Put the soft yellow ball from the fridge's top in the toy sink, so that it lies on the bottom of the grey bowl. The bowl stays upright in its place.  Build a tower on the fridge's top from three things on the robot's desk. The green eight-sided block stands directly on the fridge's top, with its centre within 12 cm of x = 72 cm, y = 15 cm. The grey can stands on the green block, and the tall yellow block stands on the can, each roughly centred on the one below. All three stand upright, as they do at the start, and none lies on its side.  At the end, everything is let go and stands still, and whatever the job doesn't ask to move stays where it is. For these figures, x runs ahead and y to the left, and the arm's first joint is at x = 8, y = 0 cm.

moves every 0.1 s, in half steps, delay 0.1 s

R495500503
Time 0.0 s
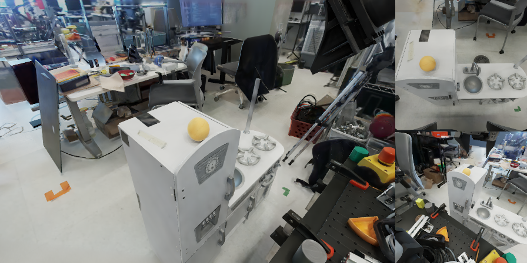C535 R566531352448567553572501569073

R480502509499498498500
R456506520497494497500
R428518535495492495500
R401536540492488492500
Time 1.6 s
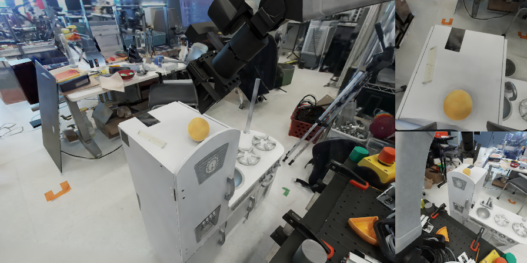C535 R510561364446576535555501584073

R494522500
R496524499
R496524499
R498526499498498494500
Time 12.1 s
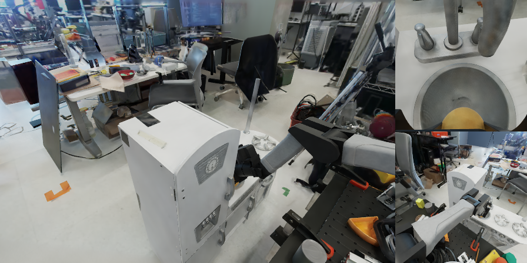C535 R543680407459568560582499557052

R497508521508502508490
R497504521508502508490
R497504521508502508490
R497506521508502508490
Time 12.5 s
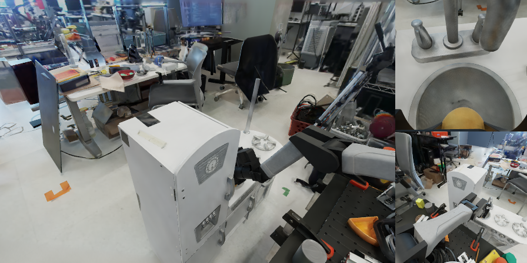C535 R542683408457565562582499557052

R501504518506502507490
R504500514503502505490
R506498509
R504496509
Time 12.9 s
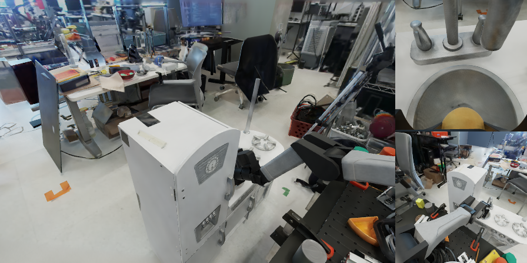C535 R541684409456563564582499557052

R504496509
R505494511
R504494509
R502496508
R499494504
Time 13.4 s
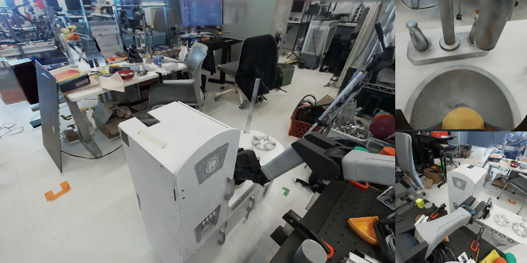C535 R543684410456563565583499556052

R497496503
R494496502
R494496502
R496496501
R496496501
R496498501
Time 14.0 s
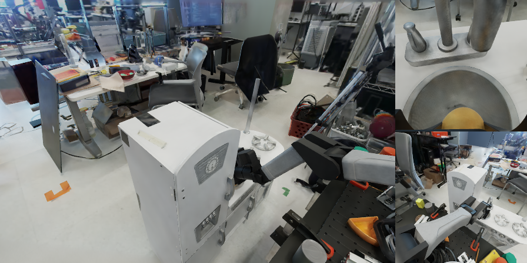C535 R543684411456562565583499556052

hold
hold
hold
R500500500500500500517
R500500500500500500517
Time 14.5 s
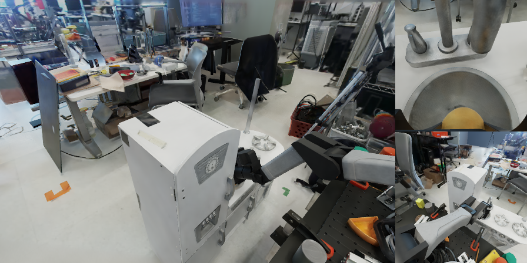C535 R543684411456562565583500556052

R503476495497500497517
R506452492495500495500
R511406487490500492500
R506356500490502492500
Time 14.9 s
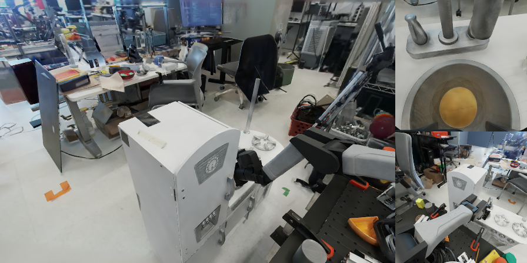C535 R546683405458568560582500557069

R514326507497506497500
R501354527504504501500
R515362519506506500500
R544378503504512499500
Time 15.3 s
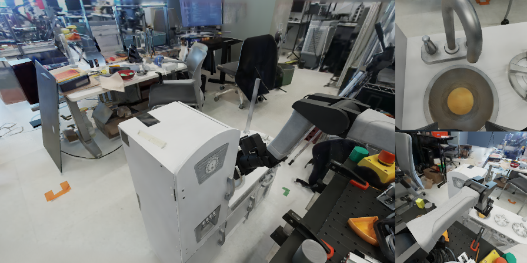C535 R547663405460571558583500556069

R582382473498516494500
R590370479503520495500
R585356493508520498500
R581346500513520501500
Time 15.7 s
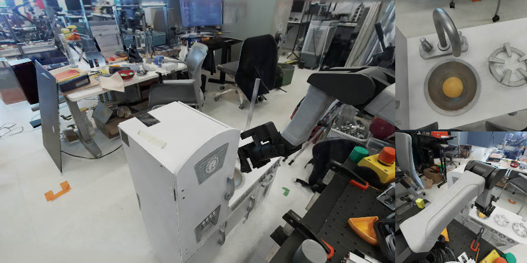C535 R559649397466575557586500551069

R581346500513520501500
R583352493512520499500
R587360486510520497500
R593370476507520496500
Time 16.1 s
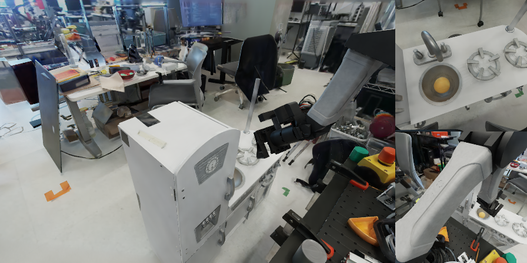C535 R571627395471572563590498543069

R599378468503520495500
R611390457498520492500
R617400449496520491500
R625412441495520489500
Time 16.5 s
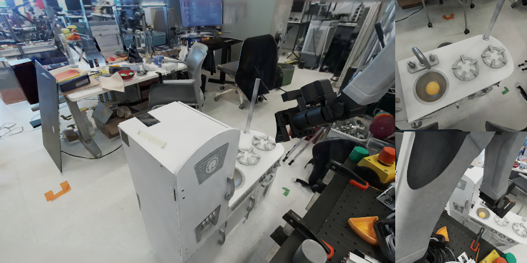C535 R587604392478569569595498532069

R629424433493518489500
R619446434491514488500
R603464436489510488500
R589476438489506490500
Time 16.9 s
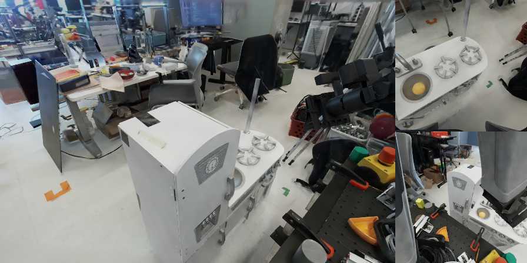C535 R606591387489568572598495520069

R564490442487502491500
R566492444490502492500
R568492445490502492500
R579490438492504494500
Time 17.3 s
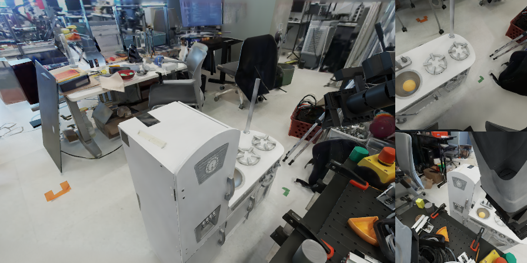C535 R617588382493570571599494516069

R565492446492502494500
R557496448492500494500
R550500452493498496500
R549504450491498496500
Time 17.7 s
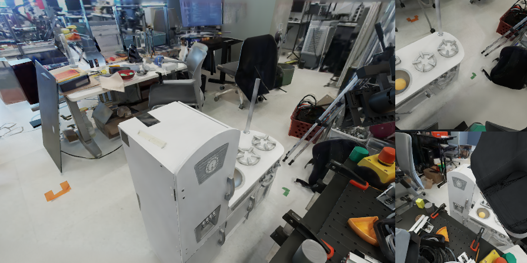C535 R627585378497570571599492511069

R546504453493498496500
R535504458493498496500
R521506462493496496500
R516506465493496498500
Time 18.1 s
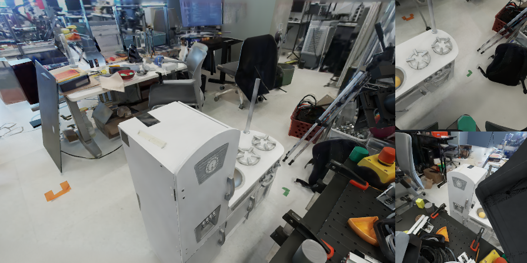C535 R634584375500571571599492509069

R514508465493496498500
R516508465493498498500
R516506465495498497500
R514506467495498497500
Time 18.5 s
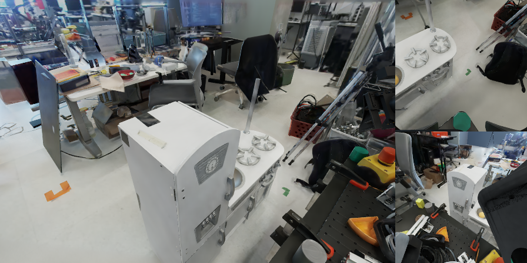C535 R637584374500571570599492508069

R514506467495498497500
R507506471495496497500
R503506472493496498500
R497506474493496498500
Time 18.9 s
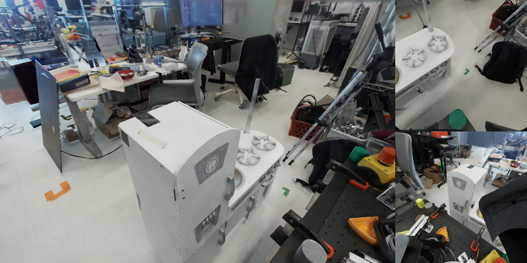C535 R639584373500571570599491508069

R498506476495496497500
R500504477
R498504478
R499504482
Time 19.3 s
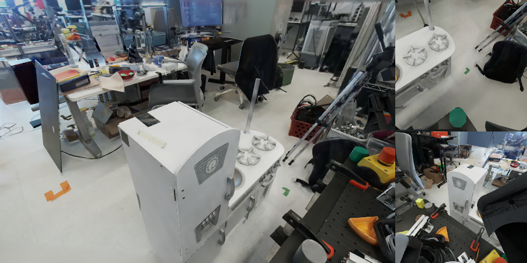C535 R639584372500571570599491509069

R501506487
R500506492
R501504496
hold
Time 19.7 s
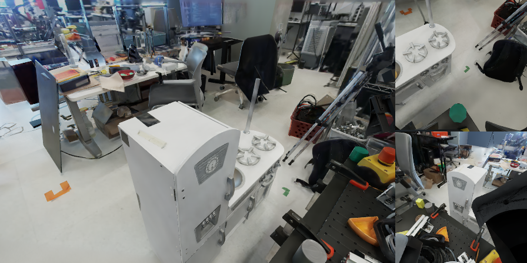C535 R639585369500573569599490510069

hold
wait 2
R499518513494500502485
R499538521488500503485
R499562535481498505495
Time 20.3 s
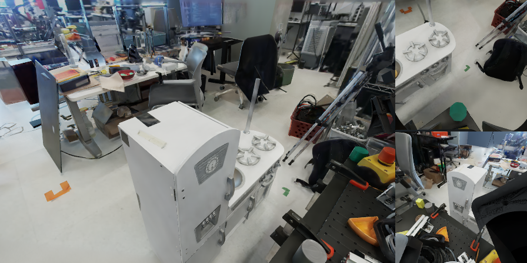C535 R639588369500575566599491510047

R499570552479498506506
R499548554486498504500
R500544548488498503500
R497546536488498503500
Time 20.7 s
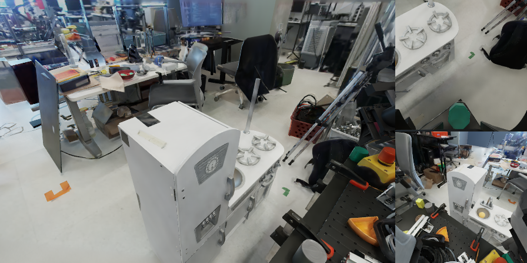C535 R640598373497582557599495511054

R494550526486498504500
R493546514488498503500
R492536508490498503500
R492532510492498502500
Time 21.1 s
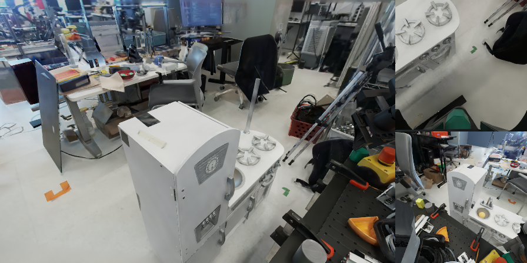C535 R640605375496586551599497512054

R495532512492498502500
R494532510492498502500
R494524510494498502460
R495514512496498501460
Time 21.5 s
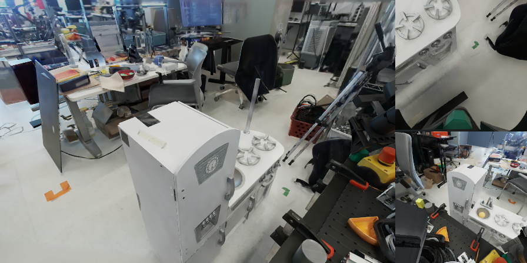C535 R640609374495588547599499512040

R495508512498498501460
R495508512500500500465
R494508510500500500465
R494508510500500500465
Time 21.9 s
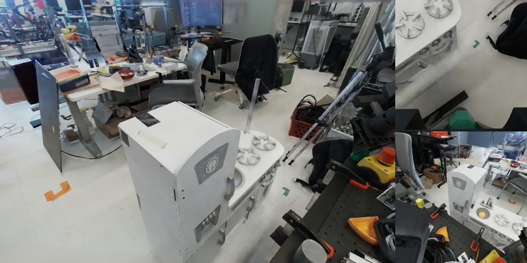C535 R640610375495588546599499512035

R495486514
R495466514
R496436516
R497408521
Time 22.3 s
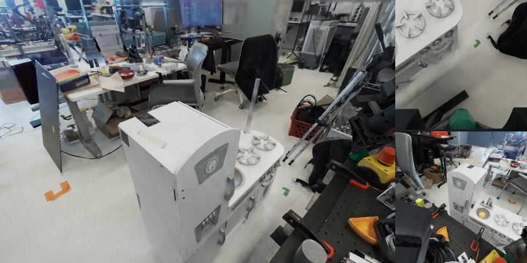C535 R639608375494589544599500513035

R498404525
R499418519
R499454502
R497482488494502502490
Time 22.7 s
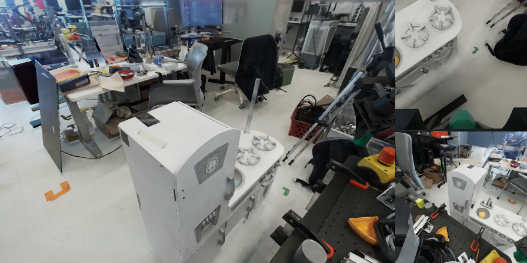C535 R639595380494588548599499514035

R497490488
R498488499
R499486504
R500484508
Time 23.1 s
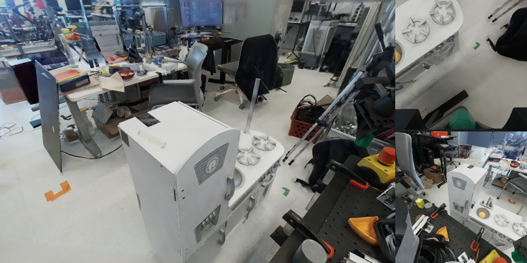C535 R639596378494589544599500514035

R501484510
R501486510
R500488508
R501494504
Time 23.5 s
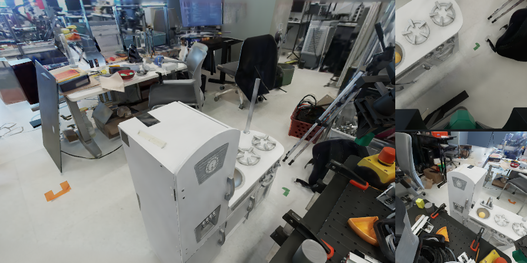C535 R639594379494589546599500513035

hold
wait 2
R495500505
R478494520500496500490
R453484543502490499490
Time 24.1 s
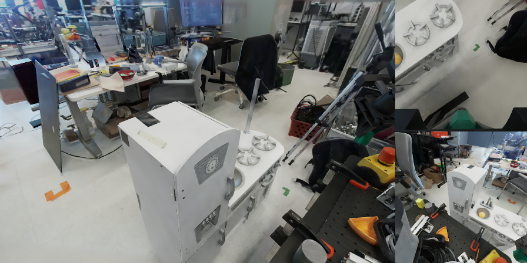C535 R638594379494588546599500513035

R421478564502484499490
R389480572498480501490
R356488566494476500490
R328490555490474501490
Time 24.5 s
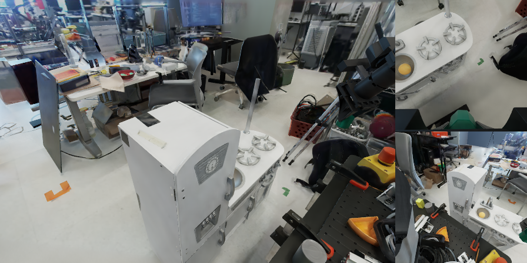C535 R624585393489585552597498524035

R303488538487474499490
R282484521487472499490
R268484498489472499490
R262488467489472499490
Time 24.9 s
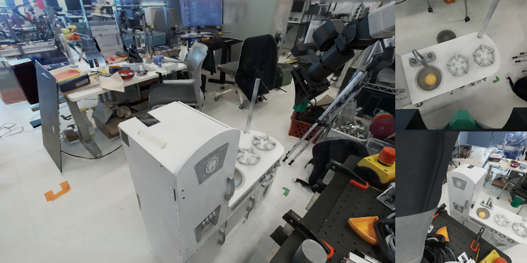C535 R587576404477582552590498543035

R267494438487474497490
R280500414486476495490
R298506399486478493490
R326512388488480493490
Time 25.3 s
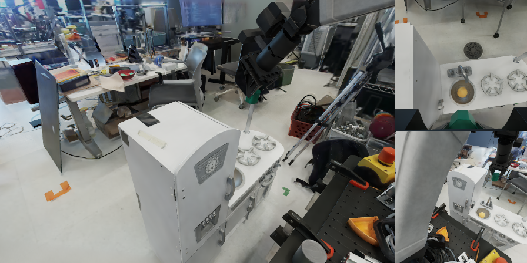C535 R543567397463580547579500561035

R359520388487484491490
R395526399489488490490
R430534421489494488490
R466540449491498488490
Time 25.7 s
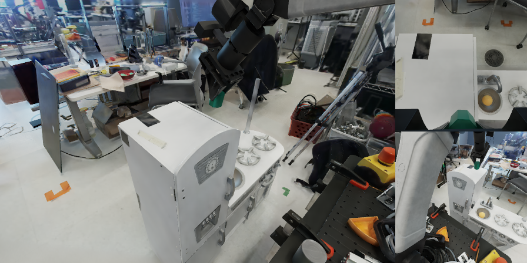C535 R514561378454579541569502572035

R497546480493502487490
R515550500493506487490
R519550510493506487490
R515548509493504489490
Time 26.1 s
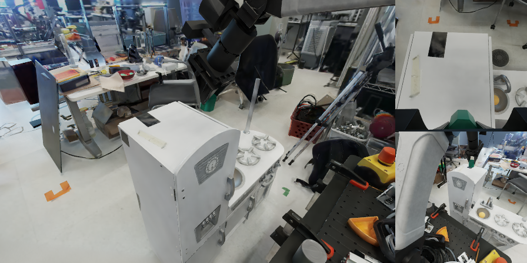C535 R510560372454580539568503574035

R513548509495504489490
R513546509496504491490
R513540509496504491490
R510526506497502495490
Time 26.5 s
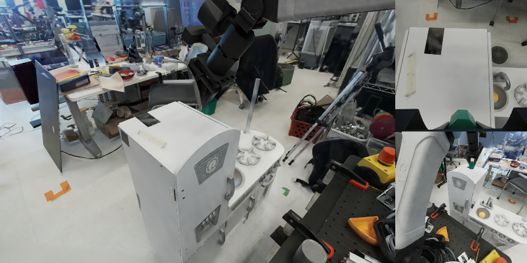C535 R510564373457582539569502573035

R507512502
R500500500
R497496497
R497496497
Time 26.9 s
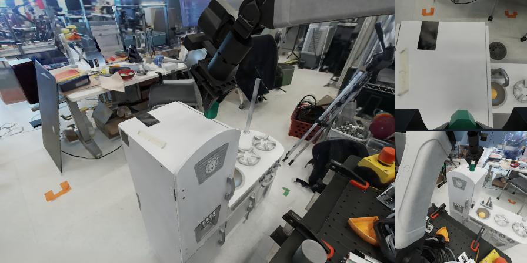C535 R512567373459583538570501572035

R497496497
R497496497
R498496499
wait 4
R498496501
R498494501
R499516498498500499490
R499536498497500495490
R499536498497500495490
R501550498494500491490
